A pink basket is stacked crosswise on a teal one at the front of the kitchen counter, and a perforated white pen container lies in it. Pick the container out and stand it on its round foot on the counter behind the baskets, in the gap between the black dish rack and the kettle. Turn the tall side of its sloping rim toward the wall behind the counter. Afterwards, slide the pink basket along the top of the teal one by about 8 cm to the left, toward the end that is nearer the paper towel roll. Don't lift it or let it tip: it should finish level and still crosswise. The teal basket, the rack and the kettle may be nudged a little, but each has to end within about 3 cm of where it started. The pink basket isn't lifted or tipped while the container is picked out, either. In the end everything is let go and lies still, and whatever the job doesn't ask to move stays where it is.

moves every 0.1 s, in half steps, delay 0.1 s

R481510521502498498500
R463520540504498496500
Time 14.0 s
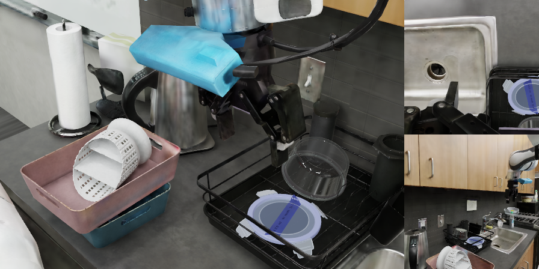C532 R517585380515599499436511576089e399532327

R444528561506496494491
R433532576508496493491
R429532580511496491493
R427532577513496491491
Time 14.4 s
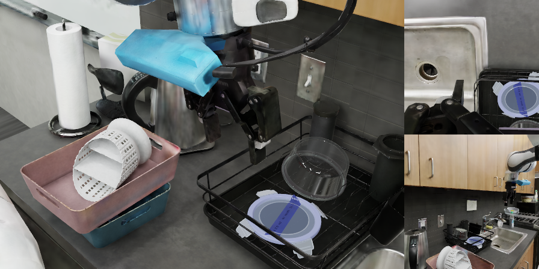C532 R510590388516599499434511574079e397534325

R427532577513496491491
R429532576515498491493
R446524557513498491500
R446524557513498491492
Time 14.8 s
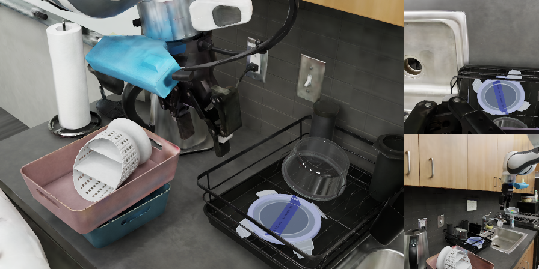C532 R501594398519598503432511573070e394537322

R444524561513498491492
R435528570513498491493
R448522555510498493500
R448524555510498493491
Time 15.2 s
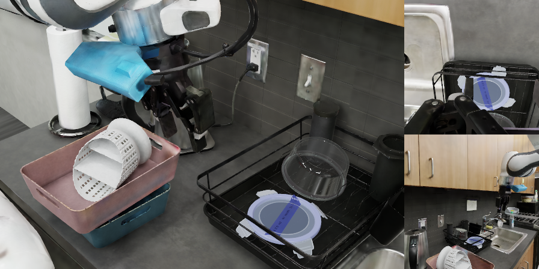C532 R494597405521598505432511572062e393540319

R446526559510498493491
R437530568512498493491
R449524553510498495500
R446526555510498495491
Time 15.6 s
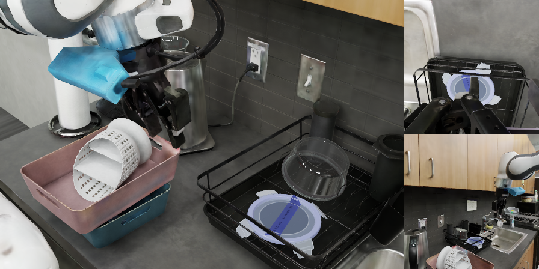C532 R487601413524597508431511571053e393542317

R444526557512498493491
R436530566512498493493
R449524551510498493500
R447526551510498493500
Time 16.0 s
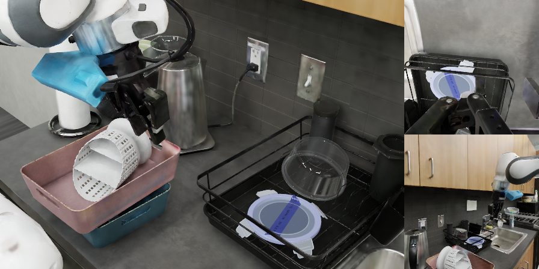C532 R480605421526596511430511570044e394542315

R444528555512498495500
R436532564514498495500
R451526549510498495500
R449530551510498495500
